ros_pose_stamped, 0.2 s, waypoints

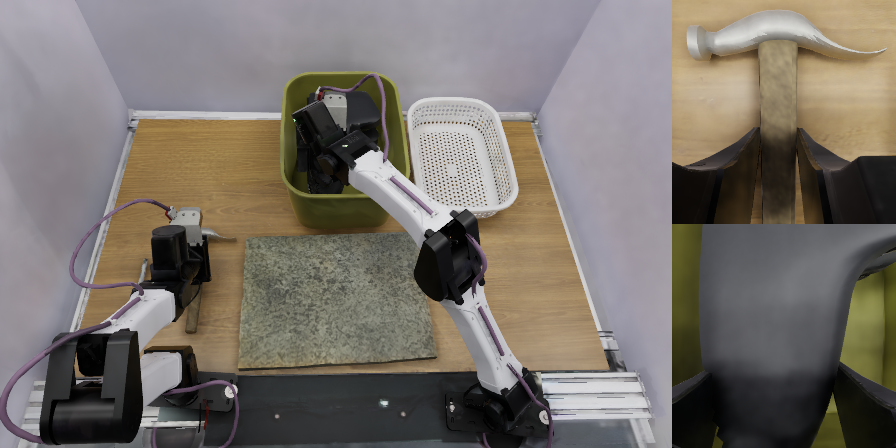R 484 64 151, 77 7 -64, 9 -100 1, 80. L 266 334 26, 75 9 -65, 12 -99 0, 28. Camera -169 18 940, 52 2 -85, 7 -100 2
right_pose: {position: {x: 0.4843, y: 0.0637, z: 0.1514}, orientation: {x: -0.904, y: -0.044, z: -0.424, w: 0.016}}
right_gripper: {position: 0.0798}
left_pose: {position: {x: 0.2661, y: 0.3344, z: 0.0257}, orientation: {x: -0.908, y: -0.054, z: -0.415, w: 0.025}}
left_gripper: {position: 0.0282}

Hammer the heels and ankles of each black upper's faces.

right_pose: {position: {x: 0.4816, y: 0.0603, z: 0.2121}, orientation: {x: -0.874, y: -0.046, z: -0.483, w: 0.013}}
right_gripper: {position: 0.0397}
left_pose: {position: {x: 0.2707, y: 0.3318, z: 0.0863}, orientation: {x: -0.907, y: -0.070, z: -0.416, w: -0.009}}
left_gripper: {position: 0.0000}
